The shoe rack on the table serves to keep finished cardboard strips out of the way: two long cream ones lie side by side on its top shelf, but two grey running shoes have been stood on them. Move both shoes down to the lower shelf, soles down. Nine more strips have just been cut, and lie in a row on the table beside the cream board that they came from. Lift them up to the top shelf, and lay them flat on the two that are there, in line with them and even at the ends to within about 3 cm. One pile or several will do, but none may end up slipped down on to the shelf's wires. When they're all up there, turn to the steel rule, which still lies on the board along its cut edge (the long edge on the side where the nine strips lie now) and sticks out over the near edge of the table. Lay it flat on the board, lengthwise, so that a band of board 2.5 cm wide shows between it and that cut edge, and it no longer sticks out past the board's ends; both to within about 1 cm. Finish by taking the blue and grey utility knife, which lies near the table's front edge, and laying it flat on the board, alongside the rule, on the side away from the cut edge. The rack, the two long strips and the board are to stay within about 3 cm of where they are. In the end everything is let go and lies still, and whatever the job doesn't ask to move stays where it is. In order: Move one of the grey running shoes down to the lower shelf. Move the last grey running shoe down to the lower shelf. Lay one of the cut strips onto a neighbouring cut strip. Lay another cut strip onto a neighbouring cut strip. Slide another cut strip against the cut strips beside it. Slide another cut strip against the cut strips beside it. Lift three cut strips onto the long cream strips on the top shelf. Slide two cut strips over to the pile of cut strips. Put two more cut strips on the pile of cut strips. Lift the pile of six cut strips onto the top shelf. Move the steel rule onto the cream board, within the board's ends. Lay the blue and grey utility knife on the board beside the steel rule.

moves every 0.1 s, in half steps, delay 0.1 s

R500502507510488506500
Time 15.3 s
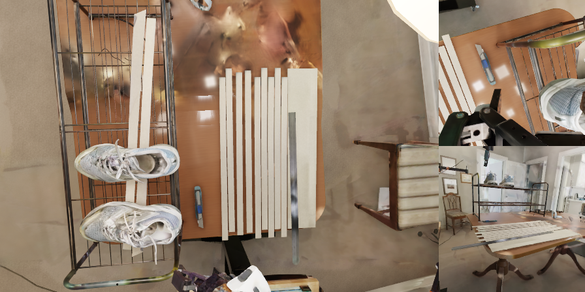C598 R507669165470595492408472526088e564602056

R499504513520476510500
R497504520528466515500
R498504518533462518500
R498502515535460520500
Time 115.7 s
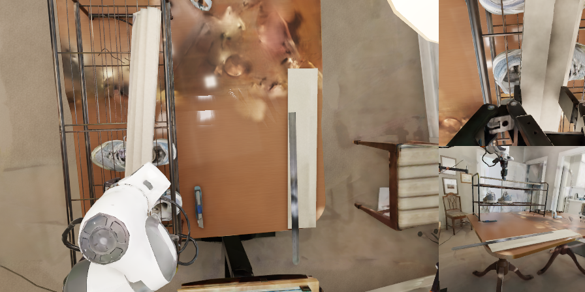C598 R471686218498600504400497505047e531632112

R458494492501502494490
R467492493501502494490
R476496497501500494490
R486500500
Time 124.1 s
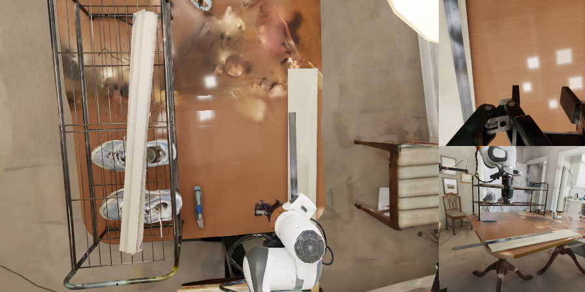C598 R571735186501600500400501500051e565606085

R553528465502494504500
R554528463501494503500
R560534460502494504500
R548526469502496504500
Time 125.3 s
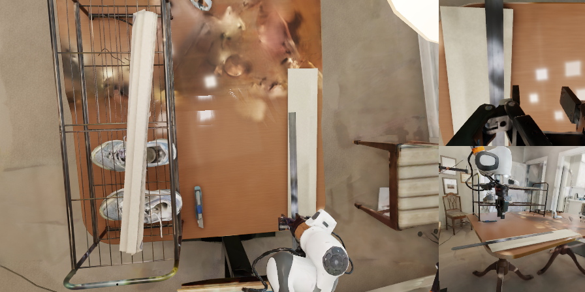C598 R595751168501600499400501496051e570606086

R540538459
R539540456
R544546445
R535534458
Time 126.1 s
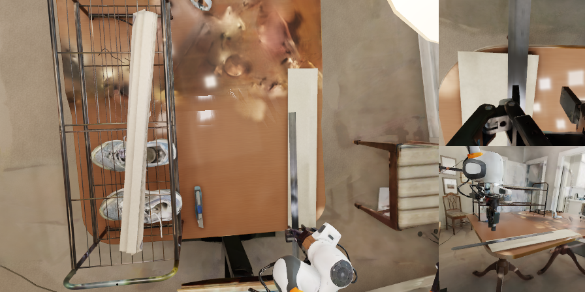C598 R606764150500600499400500495051e572608090

R525536449
R521534454
R520534453
R519532458
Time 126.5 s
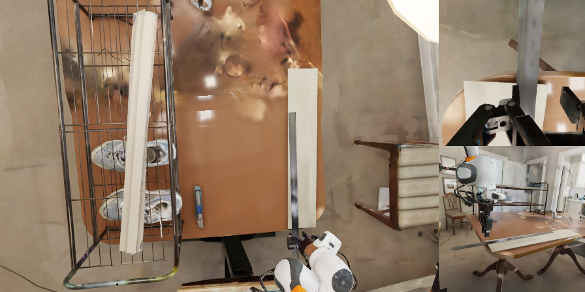C598 R609769143500600499400500495051e573609092

R518526464
R513518480
R510518492
R505520503
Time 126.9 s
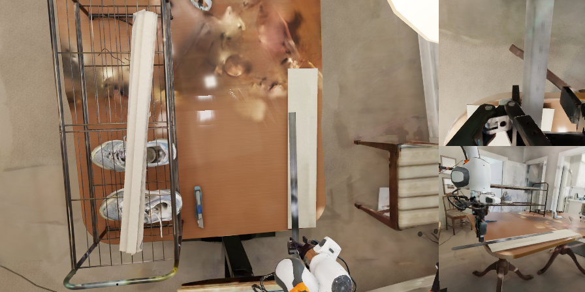C598 R611773136500600499400500495051e575610094

R504522505
R505518508
R508520510
R509520513
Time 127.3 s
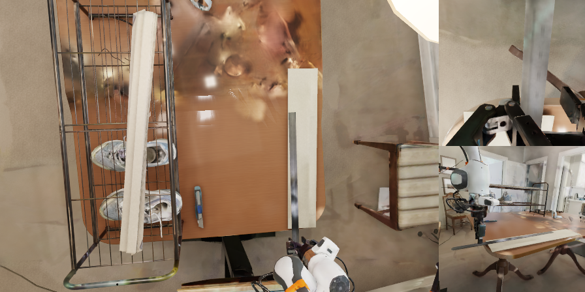C598 R610775135500600499400500494051e576611096

R510516514
R510516514
R509516513
R508512514
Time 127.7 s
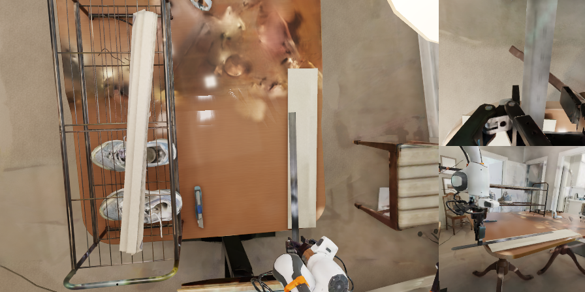C598 R610777135500600499400500494051e577613098

R508512514
R508508514
R508506514
R508504514
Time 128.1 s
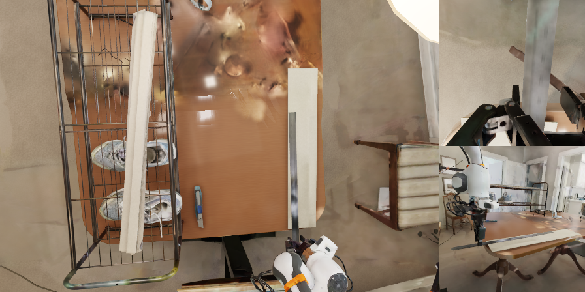C598 R610778135500600499400500494051e577613099

R508504514
R507504511
R506504506
R502502504
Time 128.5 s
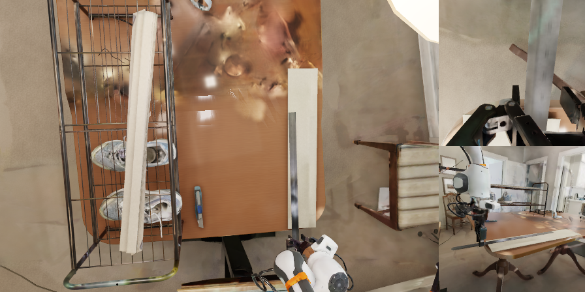C598 R611778137500600500400500494051e578614100

hold
hold
hold
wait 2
R498498499500500500460
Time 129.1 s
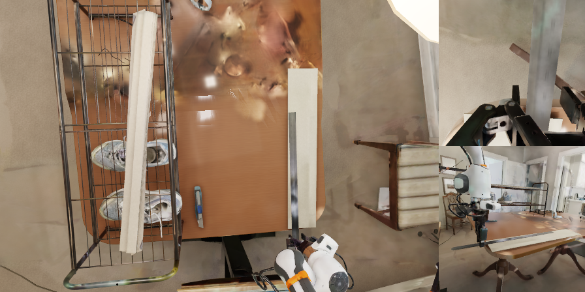C598 R611779137500600500400500494051e578614101

R498500499500500500460
R498498499500500500460
R498498499500500500461
R498492499500500500470
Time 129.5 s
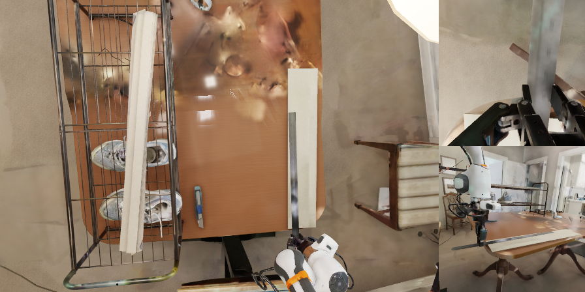C598 R611779137500600500400500494030e578614101

R498486499500500500470
R498476499503500499470
R498464499506500499490
R496466528
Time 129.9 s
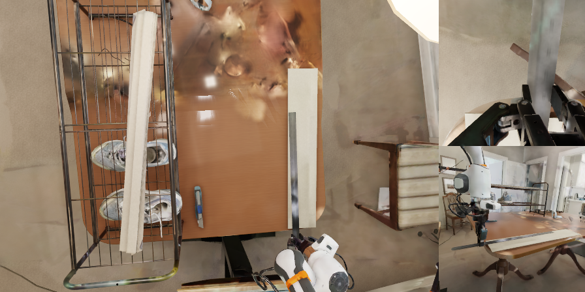C598 R612778137500600500400500494030e578614100

R496470556504502500490
R493476576
R492484592
R498490598499504502490
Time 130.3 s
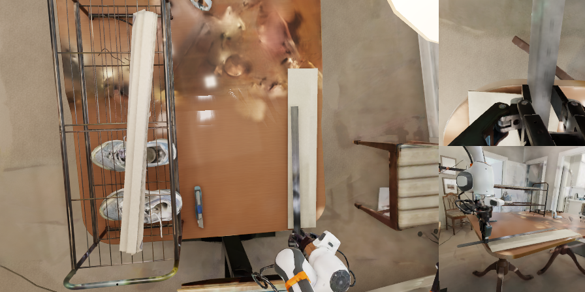C598 R611775145501600503400501494030e576613100

R503496594497506501490
R505502593496506500490
R507506594494504501490
R508506592494504499490
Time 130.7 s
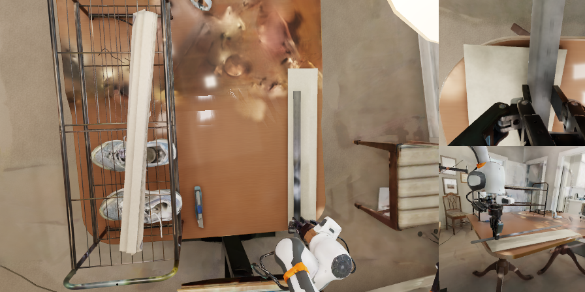C598 R610773159500600504400500495030e574615103

R511506585494504499490
R512506571494504499490
R511506559494504499490
R511506547494502499490
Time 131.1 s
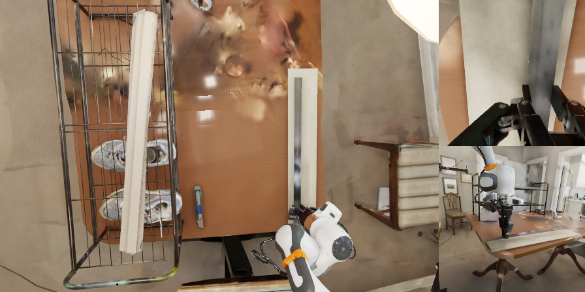C598 R610774171499600504400500496030e573619108

R510504537
R510502530
R508504521
R507508516
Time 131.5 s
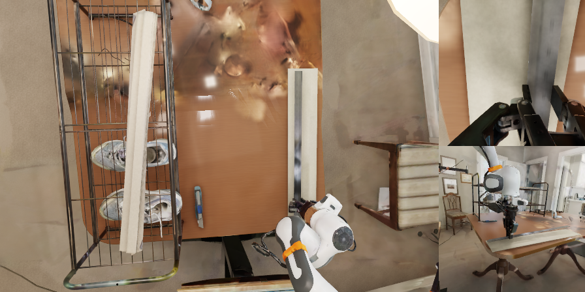C598 R610775177499600504400499496030e572621112

R507512511
R505514508494504499490
R504514505494504499490
R502510504494502499490
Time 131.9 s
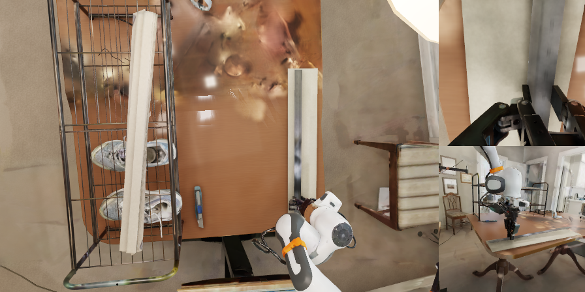C598 R611776178500600503400500496030e572623113

R501506506
R501502506
R501500506
R501498503
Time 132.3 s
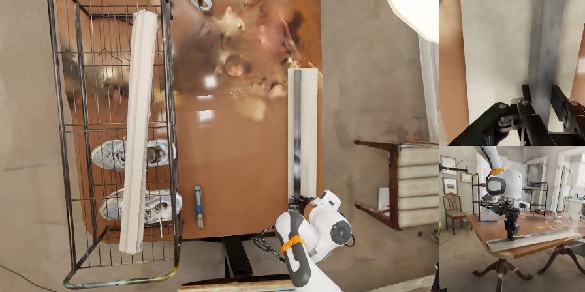C598 R611778178500600502400500496030e572624115

hold
hold
R504498500
R504498500
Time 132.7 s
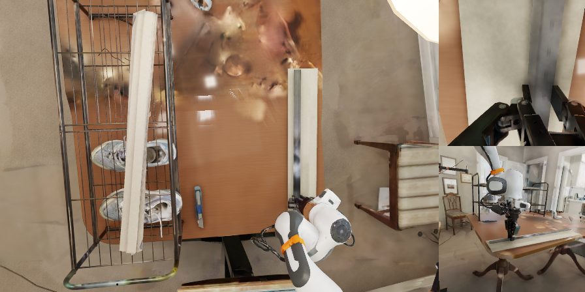C598 R611778178500600501400500497030e572624115

hold
hold
hold
hold
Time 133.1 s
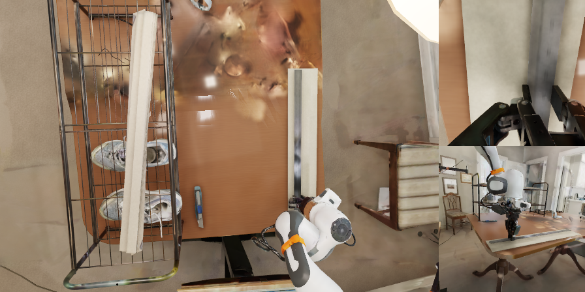C598 R611777179500600500400500497030e572624115

hold
R498500499500500500520
R500500500500500500520
R500500500500500500520
R499500497500500500514
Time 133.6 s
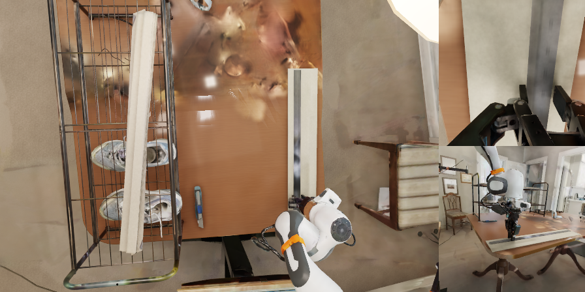C598 R611777179501600500400501497041e571624115

R498478496
R498458496
R480434497
R462416497
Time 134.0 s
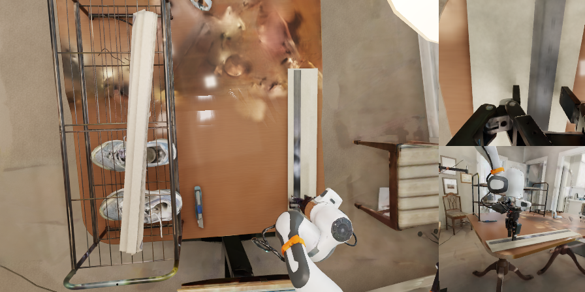C598 R612775179502600500400502497050e571623114

R438406494
R419404487
R433430482
R454456479
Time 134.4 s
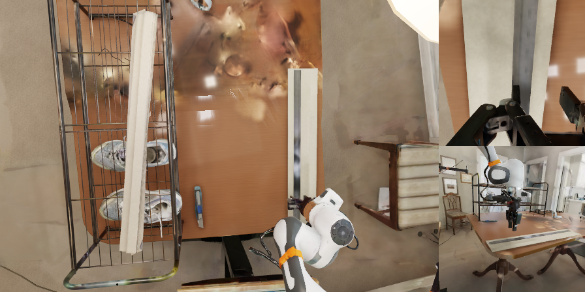C598 R605763182502600500400502497050e567618107

R479480477
R495492478
R497496482
R495496485
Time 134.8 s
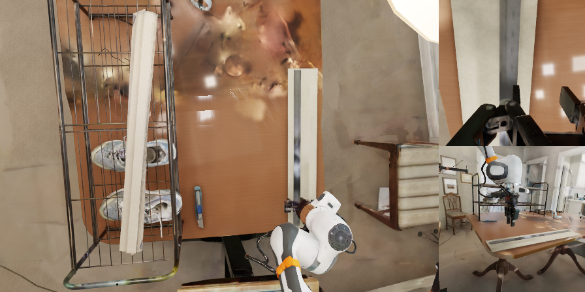C598 R602760180501600500400501497050e567614103

R493494489
R495494492
R495494497
hold
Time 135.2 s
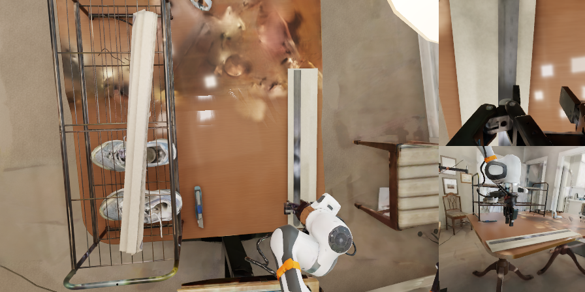C598 R601759179501600500400501497050e567614101

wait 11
R502504501
R503502502
R503502502
R503502502
R499504502e502502504
R483510504e501504506
R461518506497500501500e501506510
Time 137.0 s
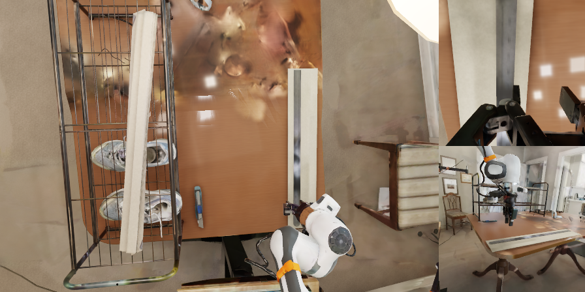C598 R600759178500600500400500497050e567613101

R434528508496500502500e500510514
R409536509494500501500e502512520
R386542509e502514523
R369544510496500502500e504516524
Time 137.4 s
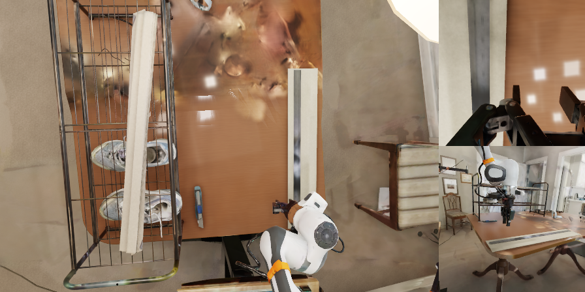C598 R589763179499600497400499496050e567614103

R352542507497500505500e506516525
R338536503499502506500e510516522
R330528500502502508500e512516522
R327516498503502511500e514514518
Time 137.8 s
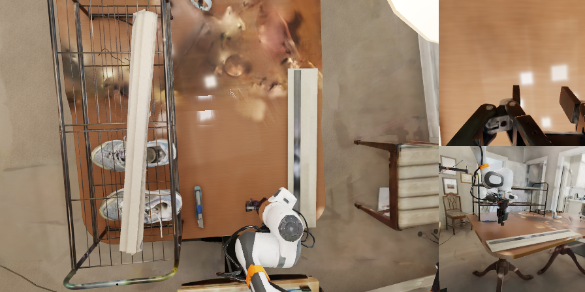C598 R565769179497600494400497494050e567616106

R326506495503502514500e515512517
R333494492505502515500e518510513
R343486491505504515500e519508512
R360480490505504515500e518508509
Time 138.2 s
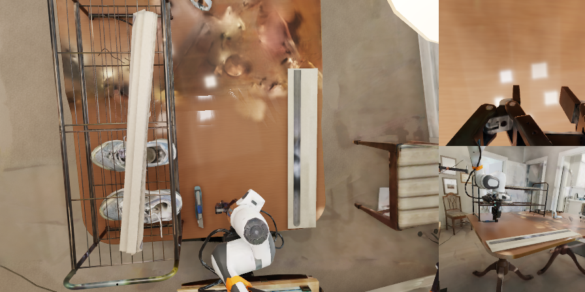C598 R533769177490599496401490493050e569618108

R381478490506504513500e517506506
R410480493504504512500e517506506
R441486496504504509500e513506506
R471496498501502506500e511504505
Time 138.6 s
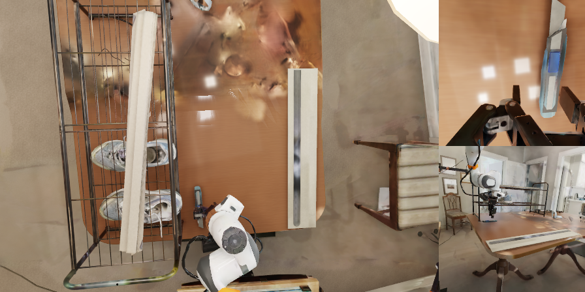C598 R518765175485599498401485494050e570618108

R490502501
R497504501
R499504502
R497504501
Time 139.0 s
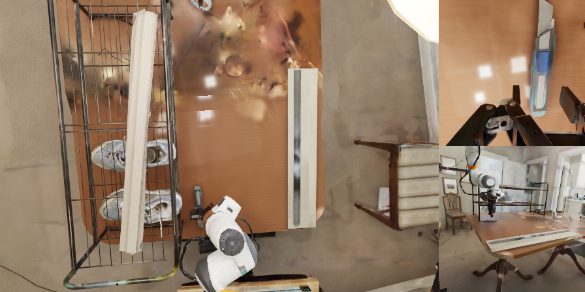C598 R516765175483599499402483494050e571618108

R497504501
R497502501
hold
hold
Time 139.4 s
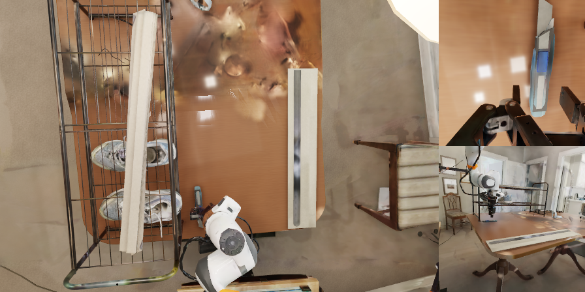C598 R515765175483599499402483494050e571619108

hold
hold
R493510500
R484520499
R476530497
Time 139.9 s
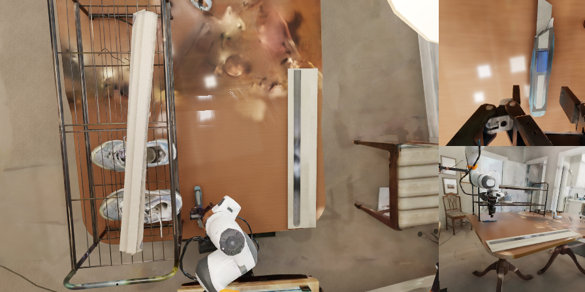C598 R515765175483598499402483494050e571619109

R472538496
R479542499500500496500
R487544501500500493500
R492540505501500491500
